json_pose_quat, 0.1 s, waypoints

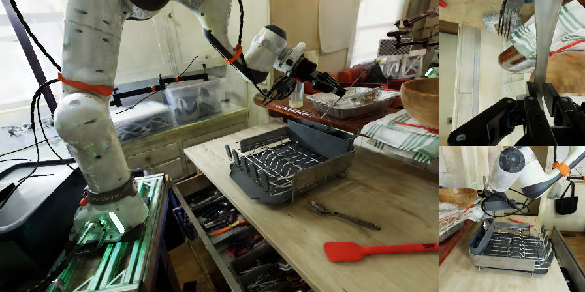R 746 131 308, 66 -54 -52, 66 75 5, 14. Camera 293 -541 503, 4 90 -43, 99 -10 -12
{"arm": {"position": [0.746, 0.131, 0.308], "rotation": [0.464, 0.319, 0.812, -0.153], "gripper": 0.014}}

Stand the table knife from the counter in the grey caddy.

{"arm": {"position": [0.744, 0.159, 0.301], "rotation": [0.524, 0.312, 0.783, -0.118], "gripper": 0.000}}
